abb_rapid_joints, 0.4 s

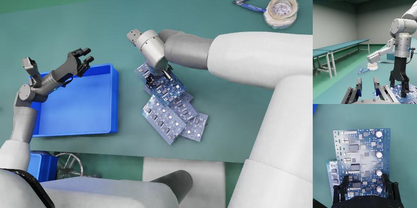R joints 85 22 -109 -87 129 49 -34, 405 -3 129, 6 20 -98, 66 -75 -11, 67. L joints 0 40 6 -81 -50 -14 -67, 440 195 275, 43 -88 17, -90 -44 0, 25. Camera 151 -199 852, 21 26 -94, 5 -96 -26
T_ROB_R: MoveAbsJ [84.9,21.7,-109.3,-87.4,129.0,49.4,-33.8], vmax, fine, tool0;
T_ROB_R: g_MoveTo 66.7;
T_ROB_L: MoveAbsJ [-0.3,39.9,5.9,-81.2,-49.8,-13.8,-67.3], vmax, fine, tool0;
T_ROB_L: g_MoveTo 25.2;

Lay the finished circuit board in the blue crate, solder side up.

T_ROB_R: MoveAbsJ [83.8,34.9,-104.6,-97.9,106.6,43.2,-14.8], vmax, fine, tool0;
T_ROB_R: g_MoveTo 25.8;
T_ROB_L: g_MoveTo 25.4;
